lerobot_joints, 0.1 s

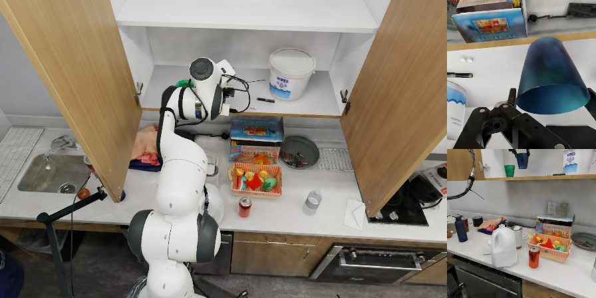R joints 9 4 8 -88 -3 130 3, 696 200 624, 60 16 -79, -26 97 0, 81. Camera -104 -195 1374, 58 26 -77, 42 -91 0
{"j1.pos": 8.9, "j2.pos": 3.6, "j3.pos": 7.8, "j4.pos": -87.7, "j5.pos": -2.7, "j6.pos": 129.6, "j7.pos": 3.2, "grip.pos": 92}

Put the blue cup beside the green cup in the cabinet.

{"j1.pos": 12.0, "j2.pos": 20.4, "j3.pos": 9.3, "j4.pos": -66.9, "j5.pos": -4.8, "j6.pos": 122.9, "j7.pos": 2.6, "grip.pos": 70}
